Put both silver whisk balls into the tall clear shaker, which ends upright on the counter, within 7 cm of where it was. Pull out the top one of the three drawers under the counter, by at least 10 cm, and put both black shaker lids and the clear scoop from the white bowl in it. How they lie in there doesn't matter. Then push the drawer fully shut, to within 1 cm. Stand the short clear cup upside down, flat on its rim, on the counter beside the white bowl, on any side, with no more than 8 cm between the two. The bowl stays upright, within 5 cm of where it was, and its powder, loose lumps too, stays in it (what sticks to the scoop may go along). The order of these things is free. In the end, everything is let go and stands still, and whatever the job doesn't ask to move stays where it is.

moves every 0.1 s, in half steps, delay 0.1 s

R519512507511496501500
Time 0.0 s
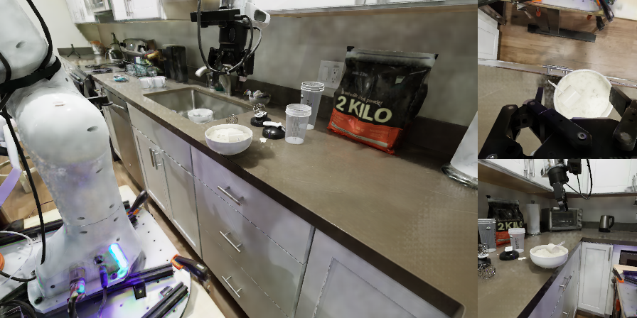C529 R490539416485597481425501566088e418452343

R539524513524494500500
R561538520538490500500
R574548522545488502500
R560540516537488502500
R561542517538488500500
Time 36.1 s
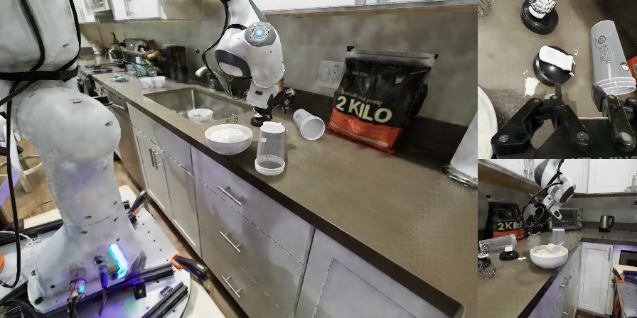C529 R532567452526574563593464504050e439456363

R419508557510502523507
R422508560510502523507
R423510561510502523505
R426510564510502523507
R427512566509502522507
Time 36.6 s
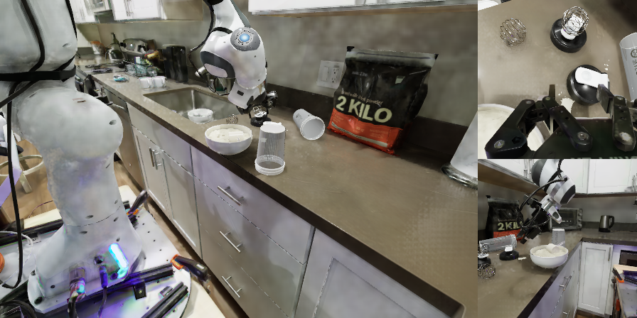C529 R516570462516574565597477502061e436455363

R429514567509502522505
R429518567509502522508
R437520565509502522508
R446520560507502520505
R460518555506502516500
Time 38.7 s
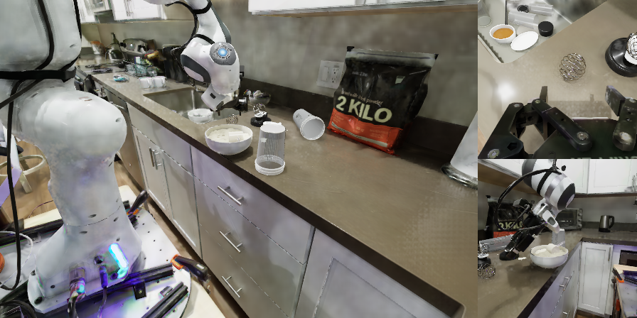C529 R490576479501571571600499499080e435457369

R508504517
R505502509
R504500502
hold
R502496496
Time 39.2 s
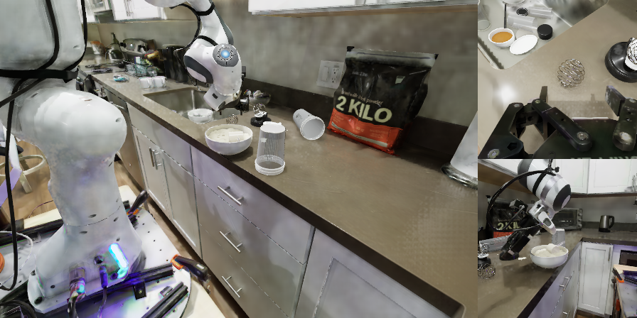C529 R491576482501570571600500499080e437458372

R499496496
R499496496
R499496496
R499496496
R497496497
R497496497
R497496497
R498518518
R499540541
R501540540
R504560555
R507572567
R508566563
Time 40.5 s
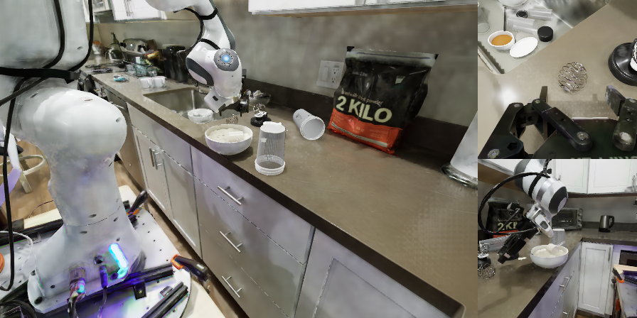C529 R491579486500569572600502498080e438460376

R508568563
R510566561497498494500
R508552547497498494500
R507538534497498494500
R506528522497500494500
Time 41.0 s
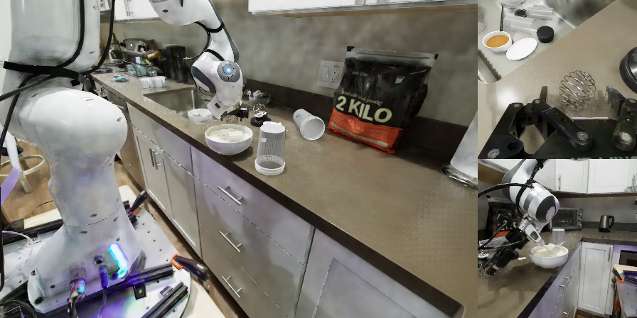C529 R491588495499569572600503499080e442465385

R506518513497500494500
R504516510497500494500
R504516507497500494500
R503516506496500496460
R503514503496500496460
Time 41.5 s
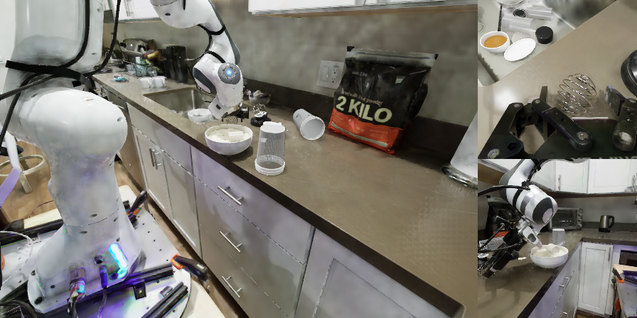C529 R492589496500569572600501499078e443467387

R501510501497500497460
R501504501499500499460
R501500499500500500460
R500498497500500500460
R500498497500500500460
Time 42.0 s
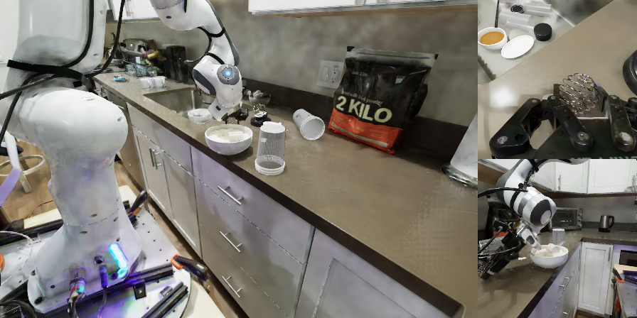C529 R492591497501570571600500499050e443468388

R500498497500500500460
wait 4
R503466492
R509434486503500500490
R533406459507500502490
R550390430511500503490
R555400412513498505490
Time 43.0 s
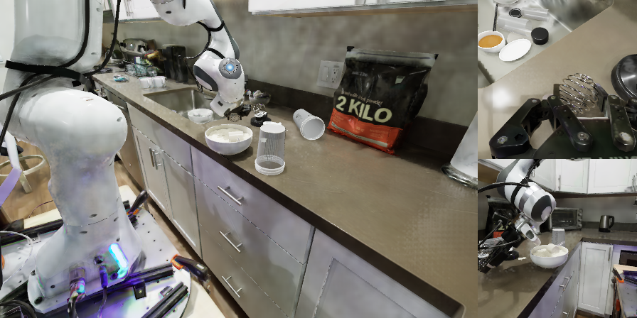C529 R496584496503569572600497499050e443466385

R547416406512498508490
R537432410512496508490
R515454433508496509490
R512458438508494509490
R514456438510494508490
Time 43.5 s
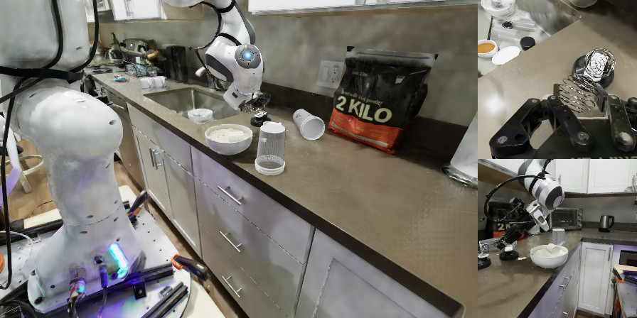C529 R509571483504564577600497498050e442459373

R523450433510494508490
R516456443510496508490
R519452440510496508490
R519452437510494508490
R525448432510494508490
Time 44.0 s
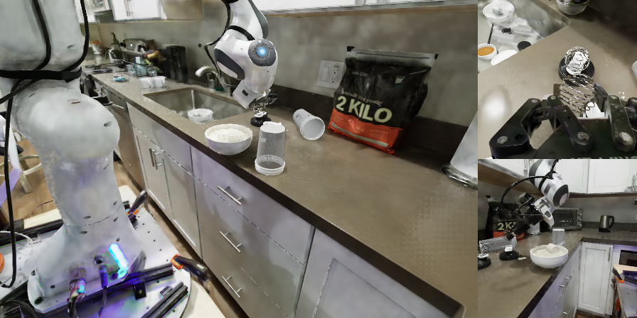C529 R517564473503560580600497498050e441457366

R516456443507494507490
R519456440510496508490
R519456440510496508490
R526454433510494508490
R517462444507494507490
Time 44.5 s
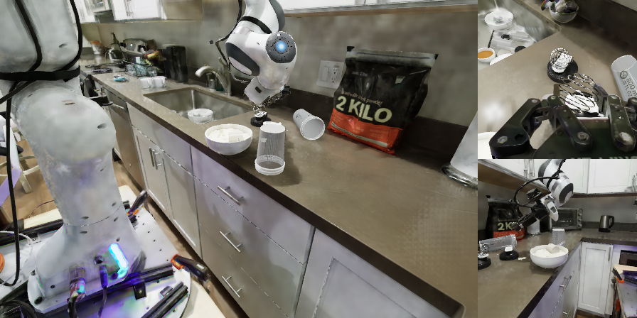C529 R525556464502555583600497499050e440456360

R525466445510494508490
R531470445510496508490
R544470441512494508490
R536476454510494505490
R546488458510494505490
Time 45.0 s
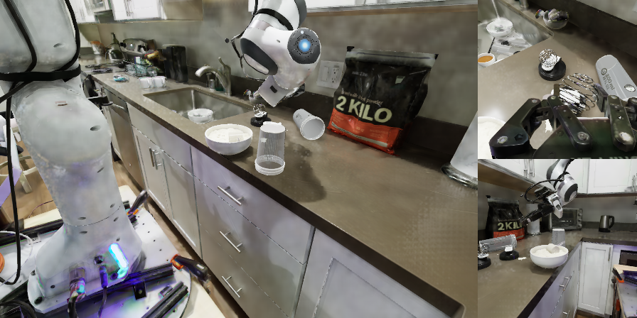C529 R534550453502550587600499499050e442455357

R554506464510492505490
R568518465511492503490
R557522473508492503490
R560538483508492503490
R563548495511492503490
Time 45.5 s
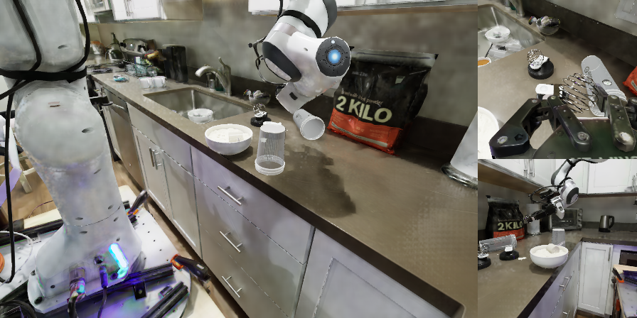C529 R545550445501544590600498500050e448457358

R572556499513494505490
R558548501510494505490
R558556504510496505490
R559560509511494503490
R565568512513494502490
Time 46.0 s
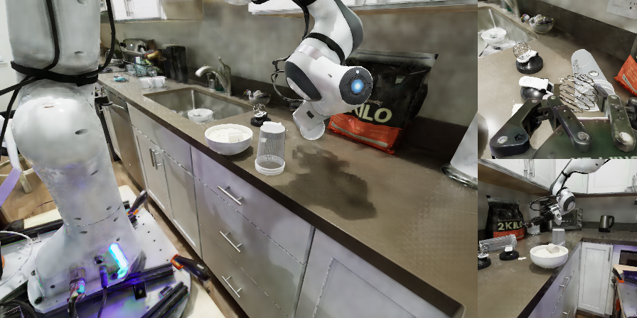C529 R555559444499539592600499501050e460464364

R552558510511494503490
R553562511511496503490
R550560514510496505490
R549556515511496503490
R543550515510494505490
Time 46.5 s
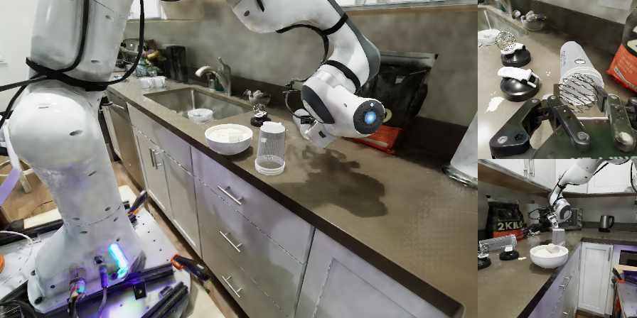C529 R565570445499535594600499501050e472473369

R532538511508494503490
R522530515507494505490
R513522520506496503490
R507518523506496503490
R503516521506496503490
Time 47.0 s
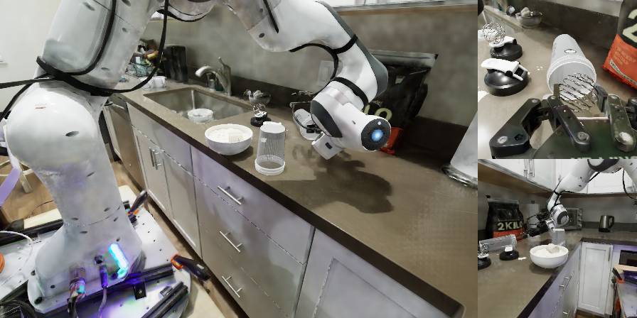C529 R571577447498532595600499502050e479481371

R503518519506496503490
R503518516504496504490
R502518514504498504490
R502516514
R501512510
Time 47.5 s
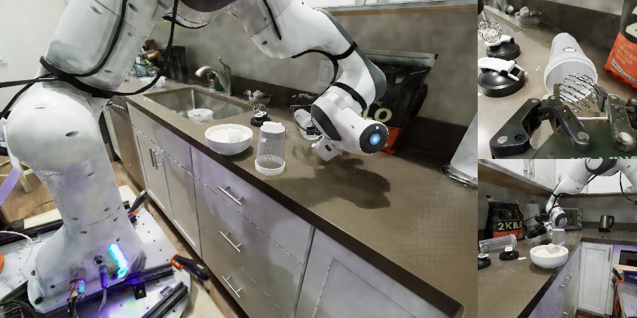C529 R571579450498531595600499503050e480483373

R500508506
R500506503
R499504501
hold
hold
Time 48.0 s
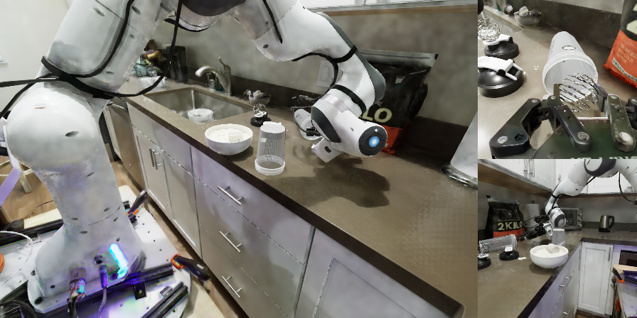C529 R572581451498531595600499503050e481485373

hold
hold
hold
hold
hold
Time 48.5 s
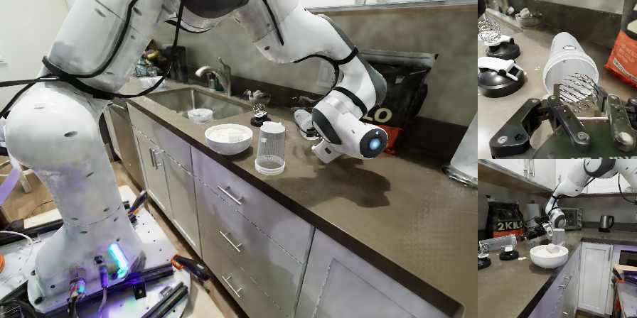C529 R572581451497529596600500503050e482485373

R498504518
R495508534
R497508532
R500512535
R504516534
R507516534
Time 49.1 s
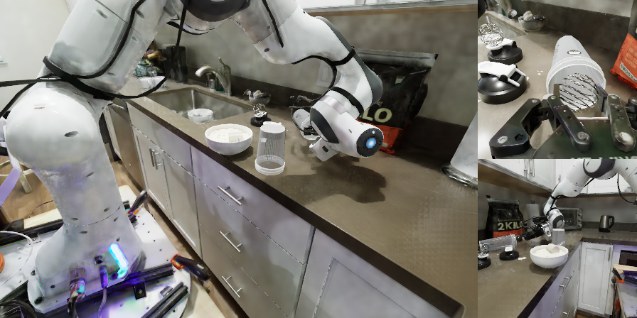C529 R570581456495528596600500505050e482486374

R507516529496504498490
R507514526496504498490
R506514522496504498490
R507514520494504500490
R506514522494506500490
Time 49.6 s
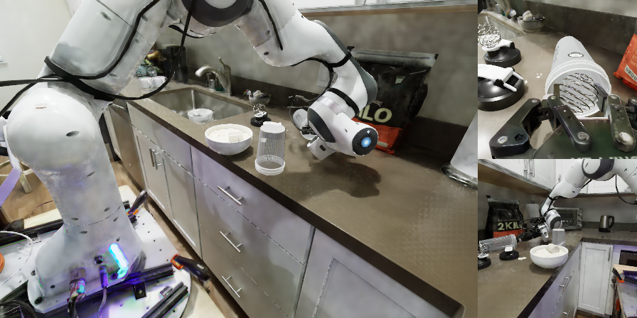C529 R570582460495528596600500505050e483488376

R507514523494506500490
R506512522496504498490
R506510516496504498490
R508510509496504498490
R507510505494504500490
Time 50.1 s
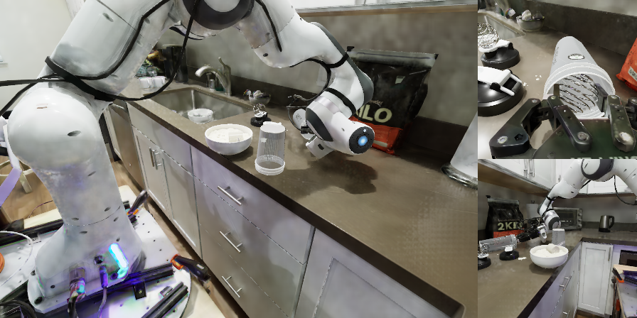C529 R570583463495528596600500505050e483489377

R508508503494504500490
R507508502494504500490
R506506503
R503504503
hold
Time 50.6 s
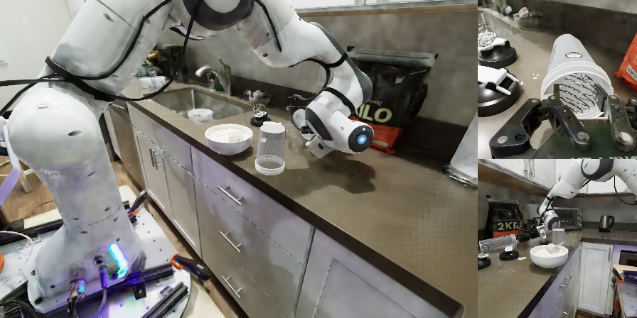C529 R571584464496530595600500504050e483489377

hold
hold
hold
hold
hold
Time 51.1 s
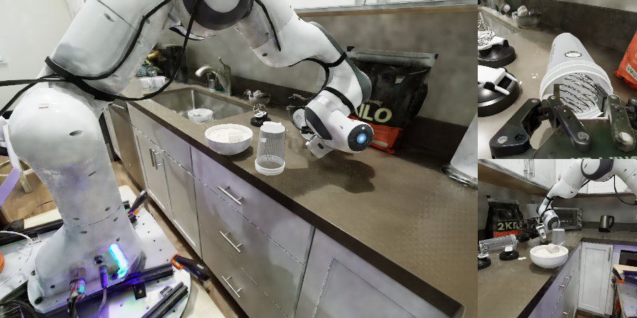C529 R571584464497530595600500503050e482489378

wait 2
R497484506
R497470511
R498454515
R496442517
R496436517
R494436514
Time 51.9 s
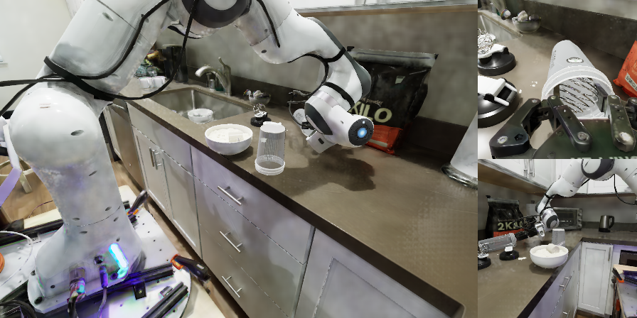C529 R571579467497529596600500503050e481488378

R493454507
R492472500
R492486494
R492494491
R489496491497500500514
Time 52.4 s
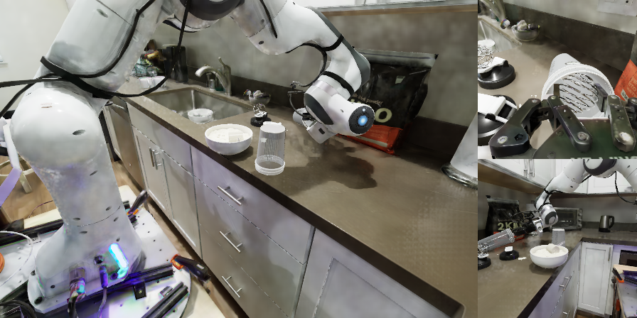C529 R572573469497529596600500503050e479485378

R490496492500500500506
R490496495500500500506
R493498498
R496498498
hold
